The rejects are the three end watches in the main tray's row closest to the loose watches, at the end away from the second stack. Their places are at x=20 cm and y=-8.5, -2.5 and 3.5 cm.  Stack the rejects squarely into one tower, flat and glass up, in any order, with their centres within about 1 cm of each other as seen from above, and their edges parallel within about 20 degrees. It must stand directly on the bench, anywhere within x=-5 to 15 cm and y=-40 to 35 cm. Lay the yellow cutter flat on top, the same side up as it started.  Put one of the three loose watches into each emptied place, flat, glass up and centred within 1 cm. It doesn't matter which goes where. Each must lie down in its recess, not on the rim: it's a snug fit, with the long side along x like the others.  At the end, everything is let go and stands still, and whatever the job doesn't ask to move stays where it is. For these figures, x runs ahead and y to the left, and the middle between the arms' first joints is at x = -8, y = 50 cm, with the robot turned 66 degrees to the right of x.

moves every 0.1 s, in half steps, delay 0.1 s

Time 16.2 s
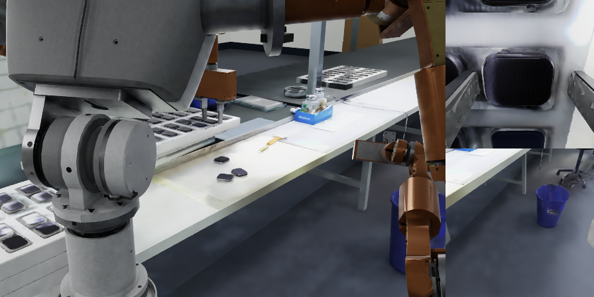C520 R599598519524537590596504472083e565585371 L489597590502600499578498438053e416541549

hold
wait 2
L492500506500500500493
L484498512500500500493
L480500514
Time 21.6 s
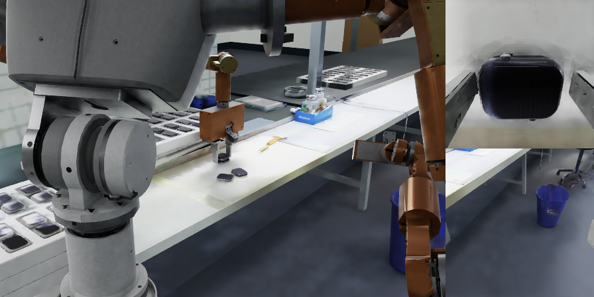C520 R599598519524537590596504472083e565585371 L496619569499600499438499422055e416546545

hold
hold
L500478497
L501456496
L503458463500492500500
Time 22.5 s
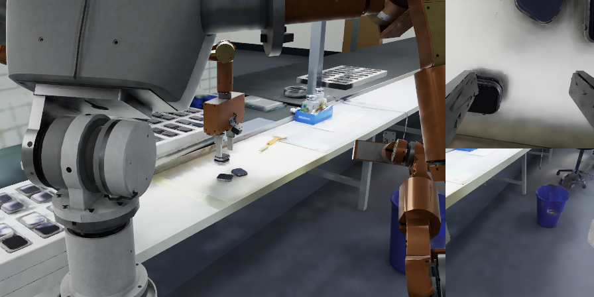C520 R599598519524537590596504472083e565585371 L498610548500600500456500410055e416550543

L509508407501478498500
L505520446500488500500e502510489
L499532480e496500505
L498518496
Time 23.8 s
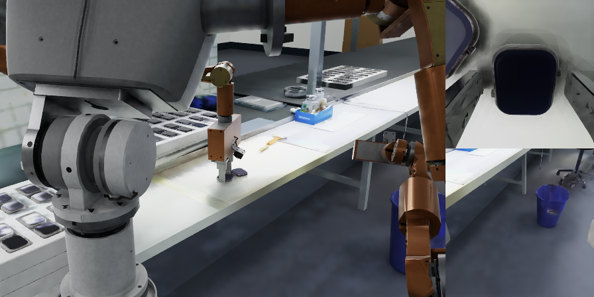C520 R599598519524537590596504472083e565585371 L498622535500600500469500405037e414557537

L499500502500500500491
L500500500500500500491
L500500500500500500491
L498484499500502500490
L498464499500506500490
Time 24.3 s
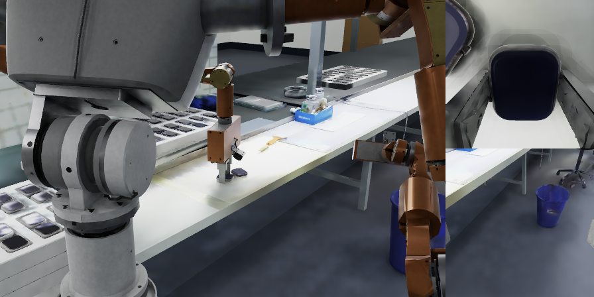C520 R599598519524537590596504472083e565585371 L498621535500600500468500405037e414555539

L500428506500510500490
L499398513500514500490
L495400543501516498490
L488412572501516498490
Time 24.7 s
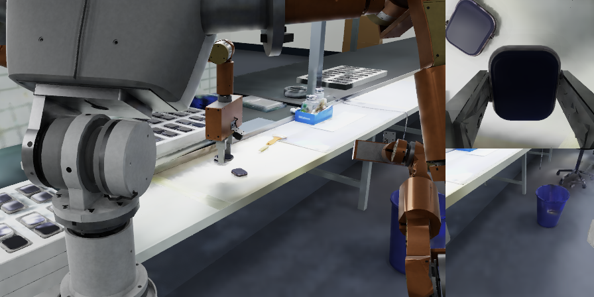C520 R599598519524537590596504472083e565585371 L497602539501600500459500409037e415548545

L483440599502516501490
L481466613502516501490
L480478618500514500490
L480482618500514500490
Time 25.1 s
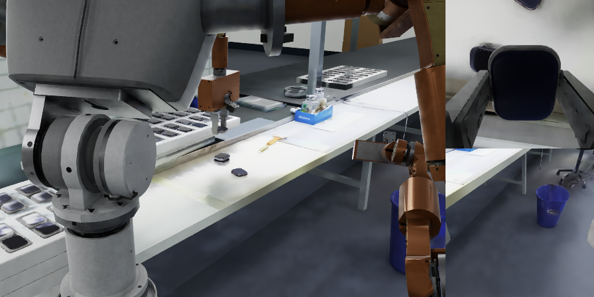C520 R599598519524537590596504472083e565585371 L492593565500600500447500415037e412537554

L479482616500514500490
L478482614500516500490
L483488593501512498490
L488494572501508498490
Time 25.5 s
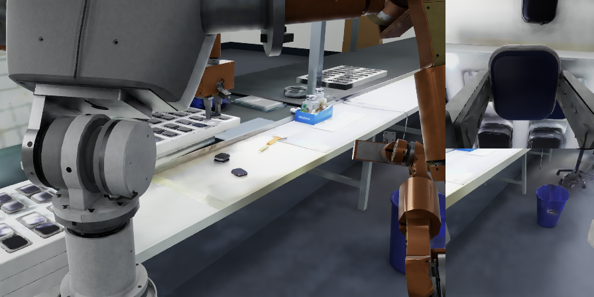C520 R599598519524537590596504472083e565585371 L488589586500600501440501420037e410531558

L492508540
L498520514
L500514503
hold
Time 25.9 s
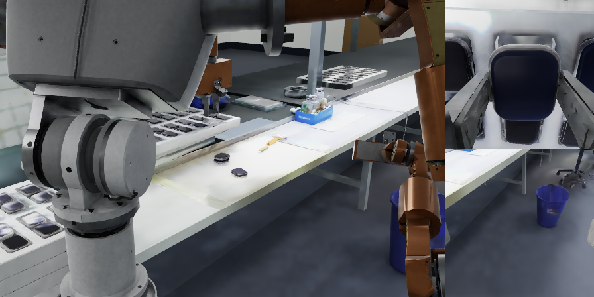C520 R599598519524537590596504472083e565585371 L488592591501600500439501421036e410529559

hold
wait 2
L499512502
L500524503
L502522501
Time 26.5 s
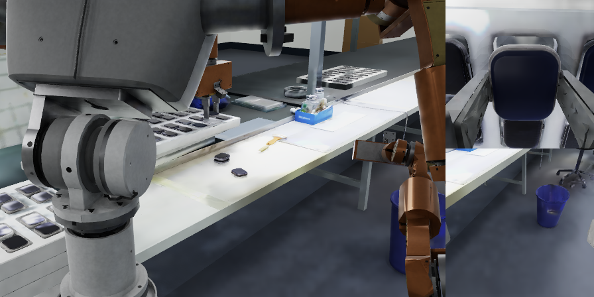C520 R599598519524537590596504472083e565585371 L488595591501600500438501421037e410530558

L500520500
L500512500500500500514
L500504500500500500510
hold
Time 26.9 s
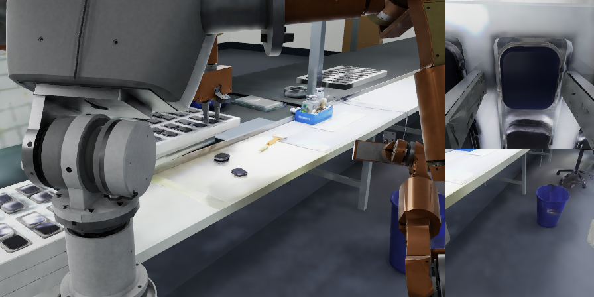C520 R599598519524537590596504472083e565585371 L488596592502600501438502421047e411531558

hold
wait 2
L500484500
L503466503
L505474507498472499507
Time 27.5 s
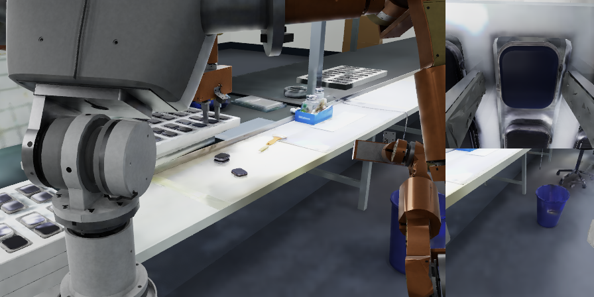C520 R599598519524537590596504472083e565585371 L487594591500600500438500421046e411530557

L514486515500444494508
L517494517500426494500
L519498521500416494500
L521498521501414493500
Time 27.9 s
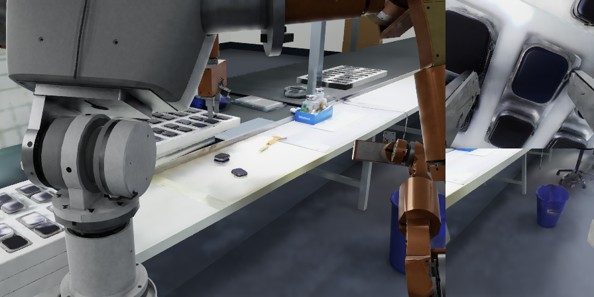C520 R599598519524537590596504472083e565585371 L491592595504600501488501401053e413529557

L521498521501412493500
L520498520500414494500
L519498521500414494500
L518500519501422493500
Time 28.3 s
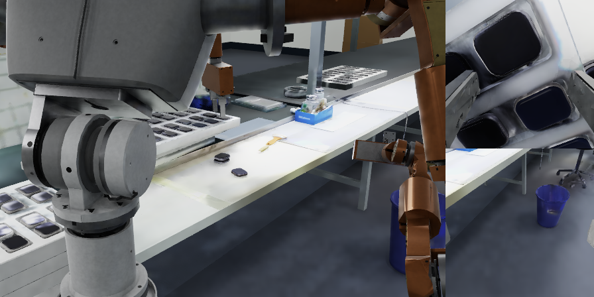C520 R599598519524537590596504472083e565585371 L495592600507600505560500420053e418528554

L517504517501432493500e519504484
L512518513501460496500
L509530505498486499500
L503526503
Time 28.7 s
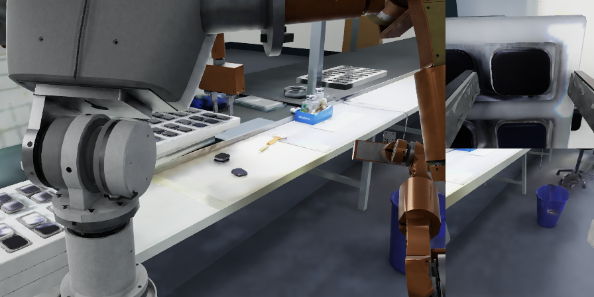C520 R599598519524537590596504472083e565585371 L497596602508599507578498438053e421528552

L502518501
L502510501
hold
hold
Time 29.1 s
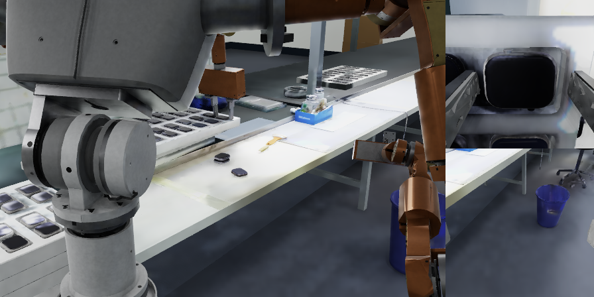C520 R599598519524537590596504472083e565585371 L498597602508599507578498438053e422529551

hold
L496500507501500498492
L488498514501500498492
L484500515
L481500518
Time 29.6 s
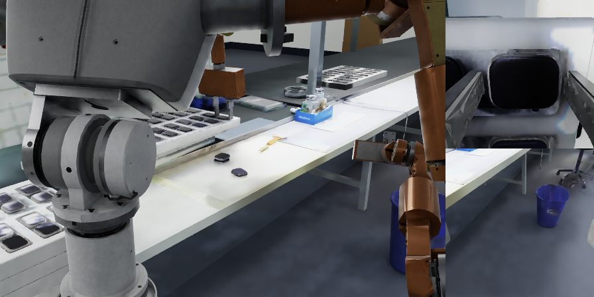C520 R599598519524537590596504472083e565585371 L497597604509599507578497438047e420529552

L488502511
L496504505
L499504502
L501506498
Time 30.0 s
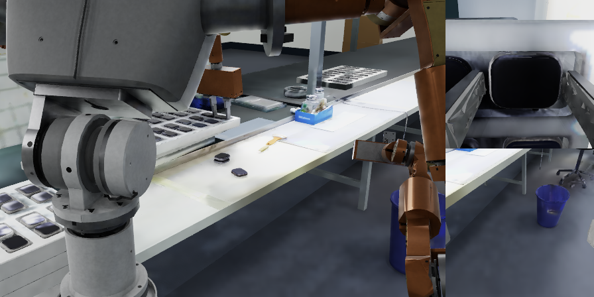C520 R599598519524537590596504472083e565585371 L496597604510599507578497438045e419529552

L503506500
L504504498
L504504498
L503504497
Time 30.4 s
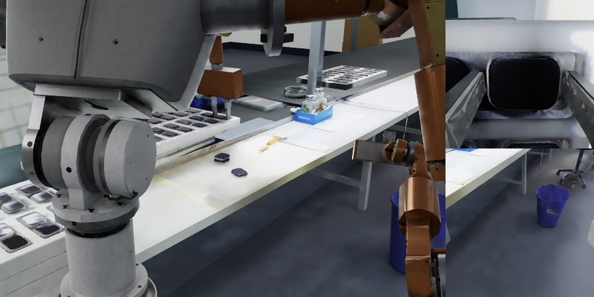C520 R599598519524537590596504472083e565585371 L496597604509599507578497438045e420529552

L501502498
hold
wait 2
L500502500500498500489
L500502500500498500489
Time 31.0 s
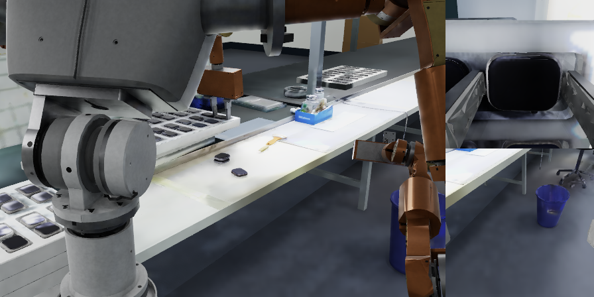C520 R599598519524537590596504472083e565585371 L496597604509599507578498438045e420529552

L499502502500500500491
L499502502500500500491
L499502502500498500491
L499484502
L499464502
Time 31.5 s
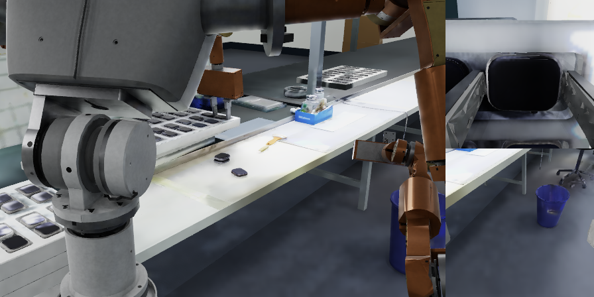C520 R599598519524537590596504472083e565585371 L496597604508599507578498438045e419529553

L500456484500510500490
L503454469501522498490
L503474436501550498490
L500494408500576500490
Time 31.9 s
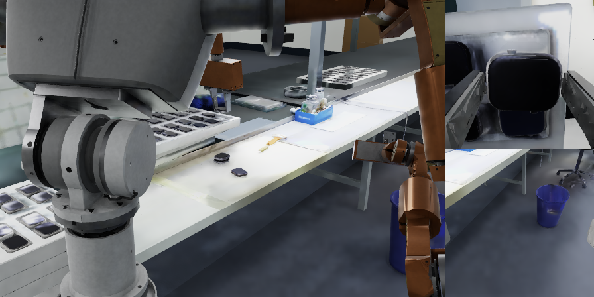C520 R599598519524537590596504472083e565585371 L496589593510599505557498418045e414532555

L498504398500582500490
L501504395500584500490
L501510413500572500490
L502516430500560500490
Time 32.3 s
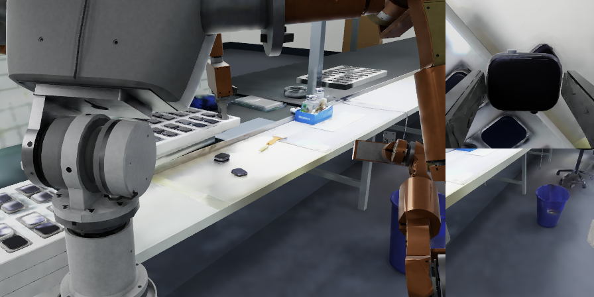C520 R599598519524537590596504472083e565585371 L497589574511599499506498400045e410538555

L500546460500560500490
L501574487500564500490
L500582497500562500490
L501580498500562500490
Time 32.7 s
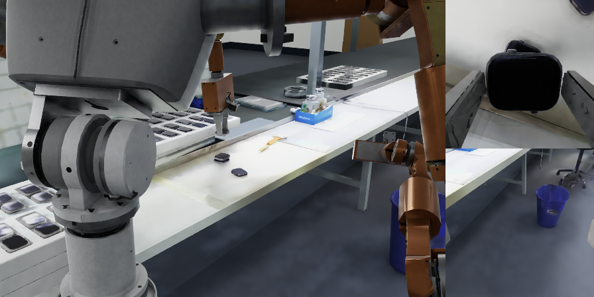C520 R599598519524537590596504472083e565585371 L496605569508599494453499412045e410542553

L500558500500544500490
L501534498500526500490e506514487
L502516501501512498490
L503504500
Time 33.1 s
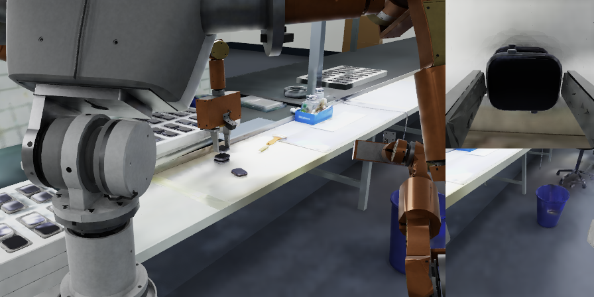C520 R599598519524537590596504472083e565585371 L496612569507600493438498422045e411544551

hold
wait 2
L500508500
L500514500
L500514500
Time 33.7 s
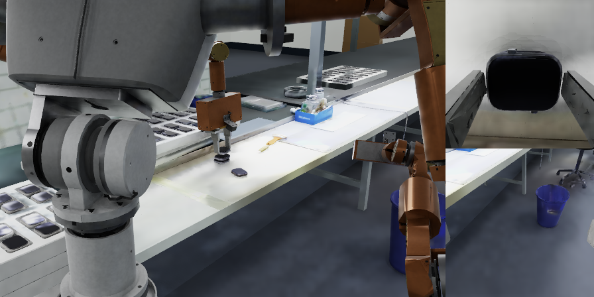C520 R599598519524537590596504472083e565585371 L497613569508599493438499421045e411545550

L501512498
L500508500500502500514
L500502500500502500510
hold
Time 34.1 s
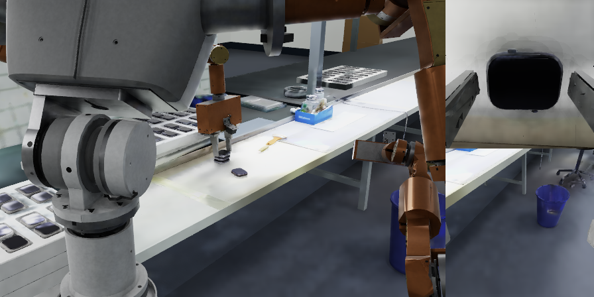C520 R599598519524537590596504472083e565585371 L497615569508599493438499421055e411545550

hold
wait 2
L501480498
L501460498
L514458475502510501500
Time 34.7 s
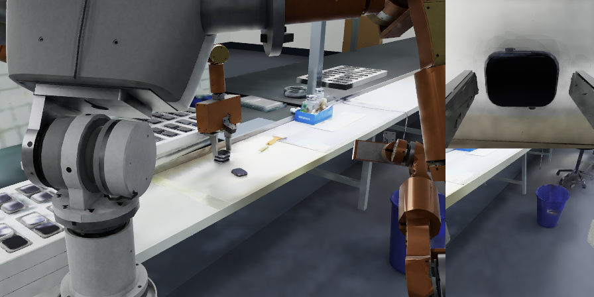C520 R599598519524537590596504472083e565585371 L497612568507599493437499422055e412544549

L525458450505520504500
L540476421509534505500
L550494400513546506500
L541518416509536505500
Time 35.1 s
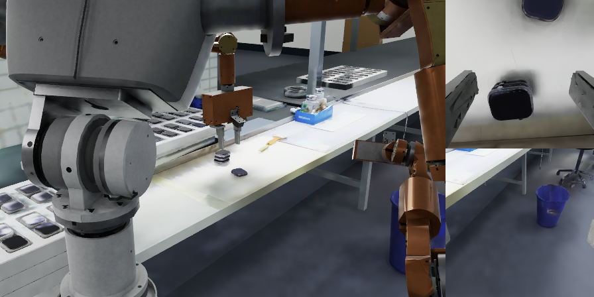C520 R599598519524537590596504472083e565585371 L504606553502600498421501439055e418542546

L528538443505522504500
L512540474503510503500
L504536493
L500520497
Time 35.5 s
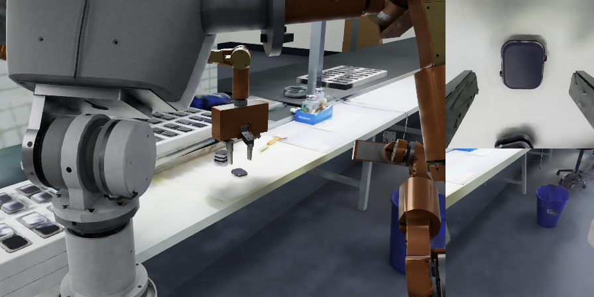C520 R599598519524537590596504472083e565585371 L508614545501600500415501447055e424543540

L500504500e499494507
Le499490507
hold
hold
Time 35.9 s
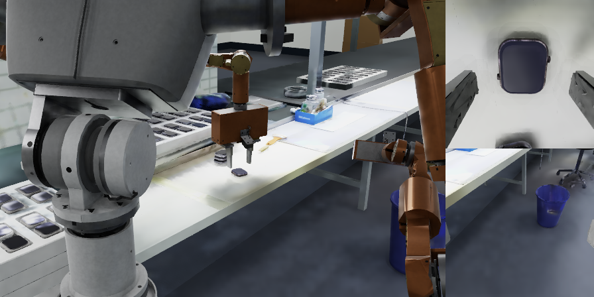C520 R599598519524537590596504472083e565585371 L508615545500600500415500448055e424543540

hold
L501516498
L501532498500502500500
L500530500
L500524500
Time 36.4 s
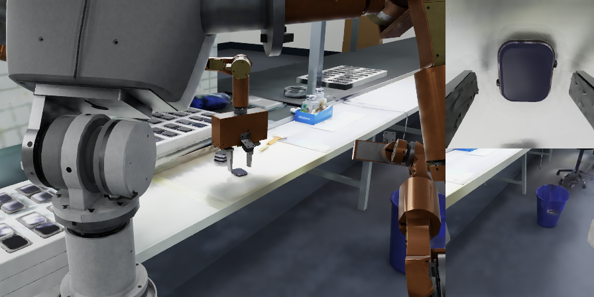C520 R599598519524537590596504472083e565585371 L508620546500600500415501448055e424544539

L500512500500500500473
L500502497500500500473e499492507
L501500498500502500491e499492507
L500500503500500500491
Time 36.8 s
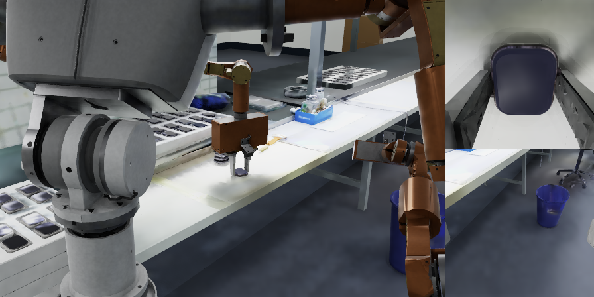C520 R599598519524537590596504472083e565585371 L508621545500600500414500448037e425544539

L500500500500500500491
L500482500500498500490
L500464500501496498490
L498426509503490497490
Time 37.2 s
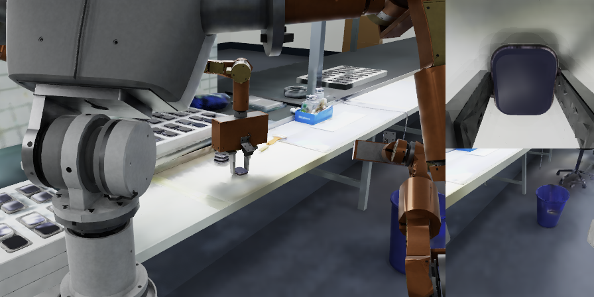C520 R599598519524537590596504472083e565585371 L508615545501600501416501446037e424541542

L497396516503486497490
L494400550503484497490
L487416579503484497490
L480446602503484497490
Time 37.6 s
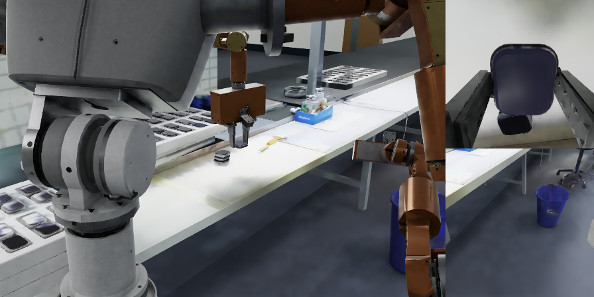C520 R599598519524537590596504472083e565585371 L506596557503600503423504437037e421534548

L480470615503484497490
L476482619503484497490
L476486619503484497490
L477484618503484497490
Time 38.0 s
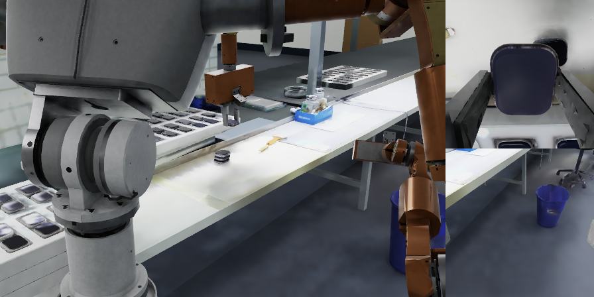C520 R599598519524537590596504472083e565585371 L501592580504600505430507429037e419528553

L479484616503484497490
L484488595503488497490
L488492572501490498490
L494508540
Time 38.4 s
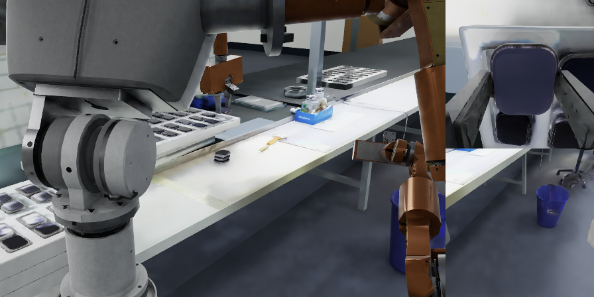C520 R599598519524537590596504472083e565585371 L497590601505600506438508422037e420523554

L499520513
L500514503
hold
hold
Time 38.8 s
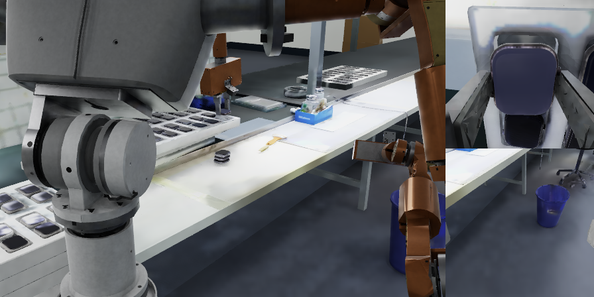C520 R599598519524537590596504472083e565585371 L497593603506600507439509422037e422522553

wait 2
L497508500
L493520502
L495520503
L499518502
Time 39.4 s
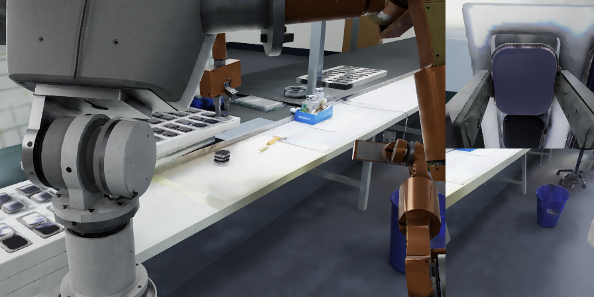C520 R599598519524537590596504472083e565585371 L497595603506600506438509422037e422523553

L500510500500500500514
L501504498500500500510
hold
hold
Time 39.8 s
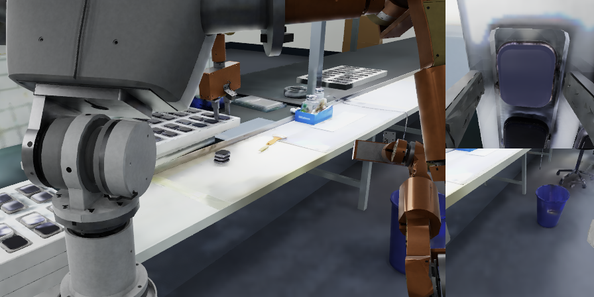C520 R599598519524537590596504472083e564585372 L496596604506600507438509422047e421524553

hold
hold
R488502514497500500460 L495484496
R475502526494500500460 L491468492
R450504555489502504473 L467472480
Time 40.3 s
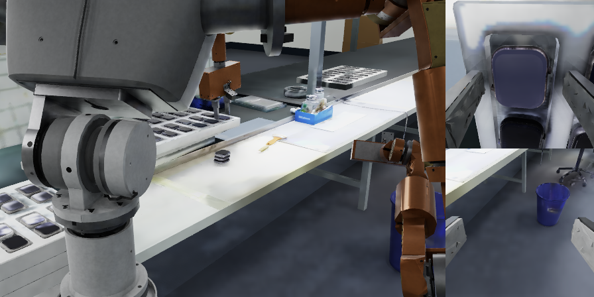C520 R596599521524539589596504472048e559587378 L496594602506600507438509422047e416525555

R430508577485502505489 L444482467
R420504589485502505500 L419492453
R419504591483502504500 L401496443
R419504591482502506500e448516630 L394500440
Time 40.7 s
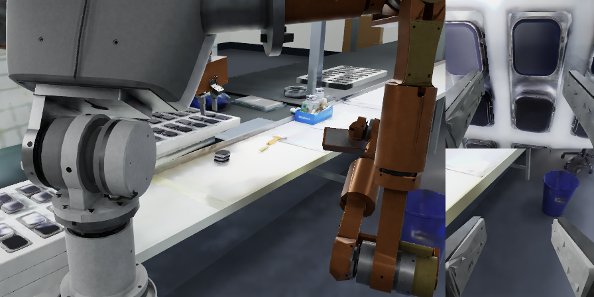C520 R578601541524553581595503470038e542594405 L478590590506600507438509422047e394533564

R419502591483502507500e469510624 L395500441e393560508
R419502591483500504500 L404498446e412556498
R419504591483502504500 L414500449
R417502592483502504500e482486622 L442502466
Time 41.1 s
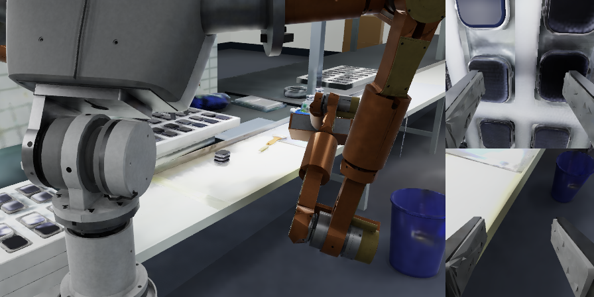C520 R563603558523563574595502468038e534594429 L460590579506600507438509422047e378542565

R416504591482502506500e504486620 L466500481
R421502591483502504500 L482500493
R421502591483500504500 L496500499
R424512588483500504500e504462612
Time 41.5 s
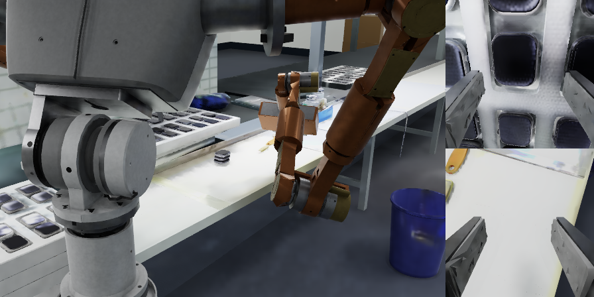C520 R544605577521574564594501467038e530588453 L456590576506600507437509423047e372544565

R431520583483502504500e522462606
R450532570492500501500
R460538561
R474534539
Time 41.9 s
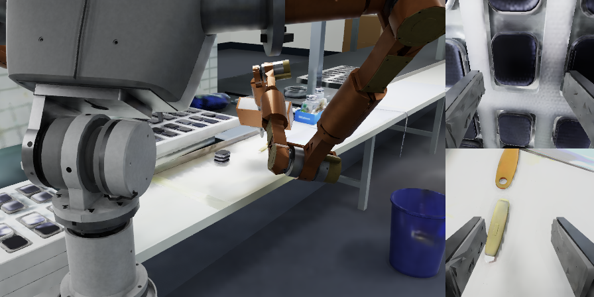C520 R532613592520579558594501466038e531582470 L456590576506600507438509422047e372544565

R486526522e529498522
R494512510e529502515
R503502503
hold
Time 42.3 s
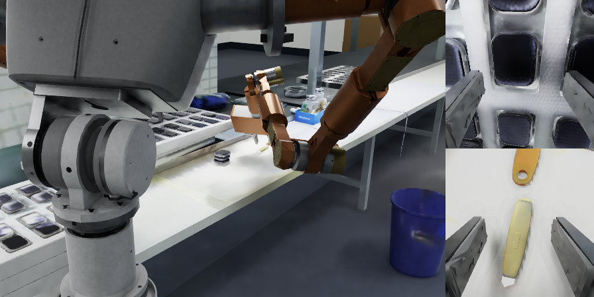C520 R530616595520579558594500467038e534581473 L456590576506600507438509422047e372544565

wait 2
R499514504
R499530507
R500526506
R503516505e522504506
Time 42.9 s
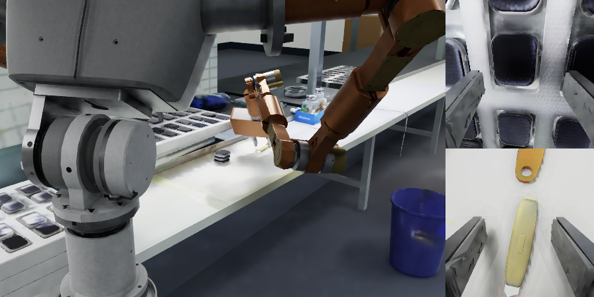C520 R530620596520579558594501467038e535581474 L456590576506600507438509422047e372544565

R502512504e523504507
R503508500
R501504498
hold
